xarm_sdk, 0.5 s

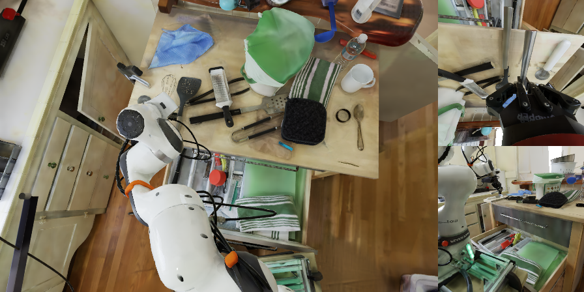R 687 270 92, 44 -3 -90, 20 98 6, 13. Camera 342 88 914, 23 -2 -97, -9 -100 0
arm.set_servo_cartesian([687.4, 270.3, 92.4, 176.1, 25.8, 167.0])
arm.set_gripper_position(127)

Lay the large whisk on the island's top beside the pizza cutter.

arm.set_servo_cartesian([711.3, 274.4, 46.3, 175.5, 25.7, 166.7])
arm.set_gripper_position(0)
